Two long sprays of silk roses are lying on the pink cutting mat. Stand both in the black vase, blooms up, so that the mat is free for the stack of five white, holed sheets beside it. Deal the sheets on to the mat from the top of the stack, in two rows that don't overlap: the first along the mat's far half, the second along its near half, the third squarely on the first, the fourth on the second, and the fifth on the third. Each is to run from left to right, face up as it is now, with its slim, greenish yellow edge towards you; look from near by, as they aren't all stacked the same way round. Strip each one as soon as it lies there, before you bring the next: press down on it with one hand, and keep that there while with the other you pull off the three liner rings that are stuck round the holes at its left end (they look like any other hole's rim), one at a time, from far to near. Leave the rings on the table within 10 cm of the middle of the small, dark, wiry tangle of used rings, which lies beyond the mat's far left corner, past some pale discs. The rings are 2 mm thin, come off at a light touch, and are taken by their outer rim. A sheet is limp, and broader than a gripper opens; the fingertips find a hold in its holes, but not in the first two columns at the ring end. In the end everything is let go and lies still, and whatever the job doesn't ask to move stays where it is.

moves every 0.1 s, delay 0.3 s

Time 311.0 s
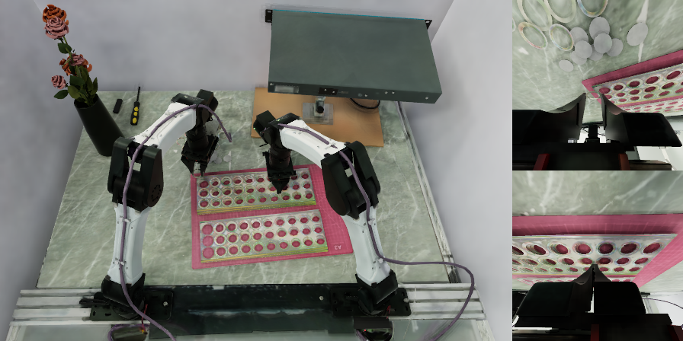C558 R521739376501600499600499509000 L459732391500600502596500473031

R501503499 L484479557522495496490
R501503499 L484479559522495496490
R501503499 L485479559523495497490
R501503499 L485478559523495497490
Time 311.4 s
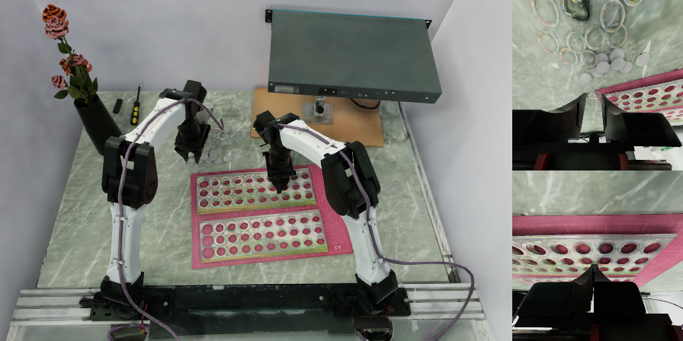C558 R521739376501600499600499509000 L454730402503599515597501478031

R501503499 L486477558523495497490
R501503499 L485476561524495496490
R501503499 L484477562524495496490
R501503499 L488477552521496497490
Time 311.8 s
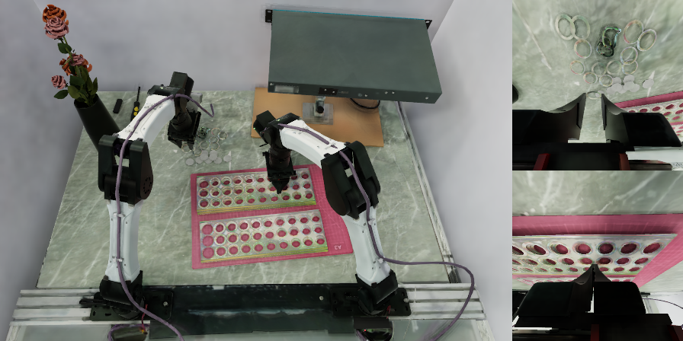C558 R521739376501600499600499509000 L447730415504595529599501484031

R501503499 L493482545518497497490
R501503499 L497486539516499498490
R501503499 L500490534514500498490
R501503499 L500493531512500498490
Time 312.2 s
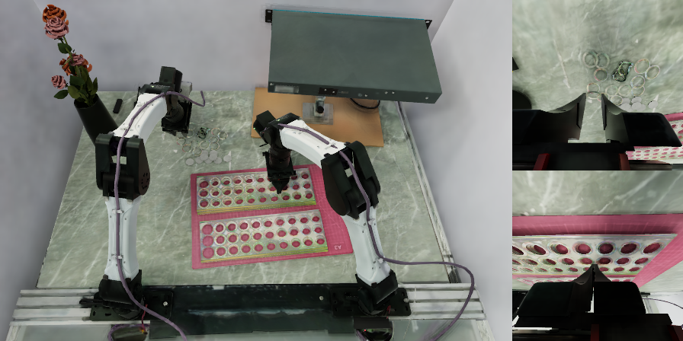C558 R521739376501600499600499509000 L441731427503591542599501490031

R501503499 L499490526511500499490
R501503499 L500487523510500499490
R501503499 L502480521510500499490
R501503499 L502481519509500499490
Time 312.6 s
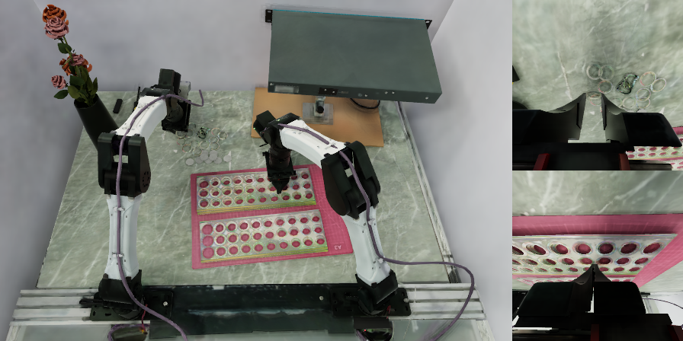C558 R521739376501600499600499509000 L440737433503589546600501491031

R501503499 L502479517508500499515
R501503499 L502479516508500499515
R501503499 L502479515508500499513
R501503499 L502477515508500499500
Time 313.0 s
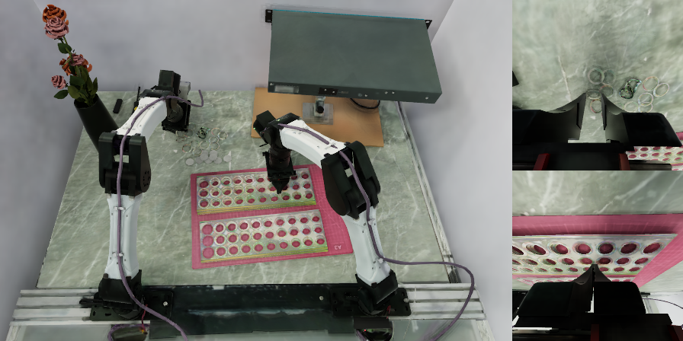C558 R521739376501600499600499509000 L439737434503588547600501491031

R501503499 L502477514508500499500
R501503499 L502480512507500499500
R501503499 L501486507505500499500
R501503499 L502480497501501500500
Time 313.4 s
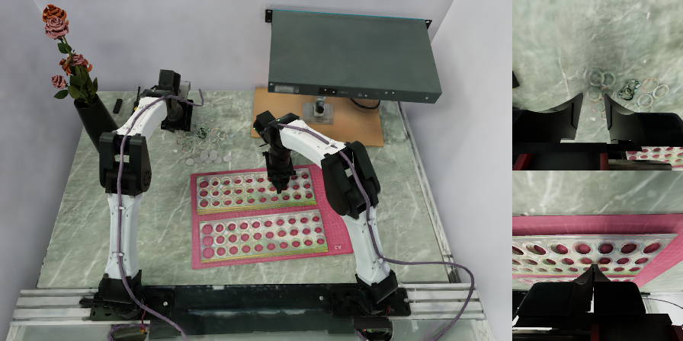C558 R521739376501600499600499509000 L440736435503587549600501491044

R501503499 L503471490
R501503499 L508470475495503501500
R501503499 L513471461491504502500
R501503499 L514476461491504502500
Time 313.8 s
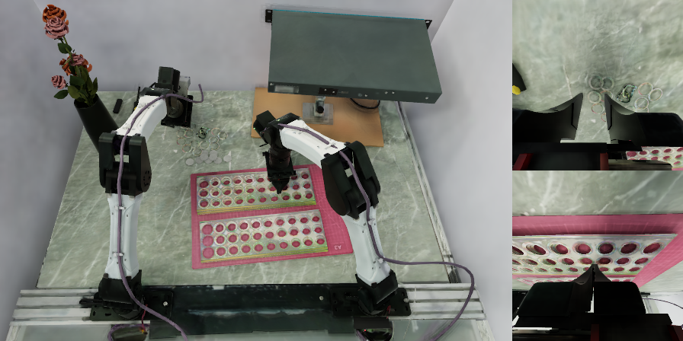C558 R521739376501600499600499509000 L440734438504585552600501491044

R501503499 L516487453488505502500
R501503499 L519500446484506503500
R501503499 L520509438481507504500
R500503499 L515508449484505504500
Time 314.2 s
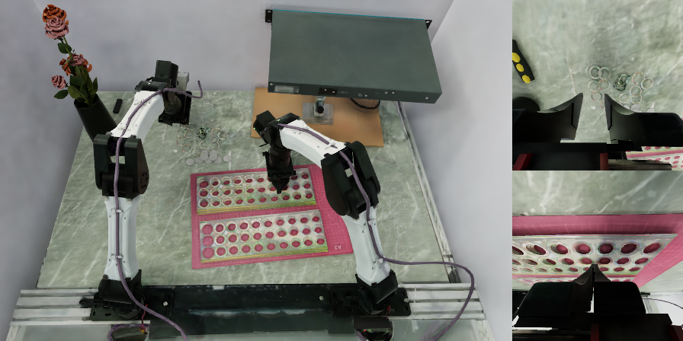C558 R521739376501600499600499509000 L441725433504586550599501490044

R501503499 L514506448484505504500
R501503499 L514502447484505504500
R501503499 L515502440483506504500
R501503499 L512501448485505504500
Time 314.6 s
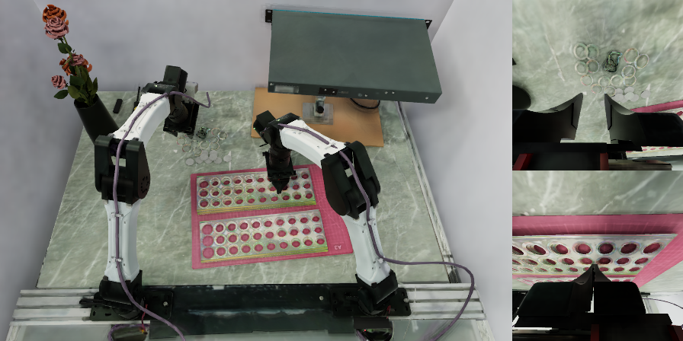C558 R521739376501600499600499509000 L446727421505592539599501484044

R501503499 L512501447485505504500
R501503499 L512501446484504504500
R501503499 L513503438481505505500
R501503499 L511502447484504504500
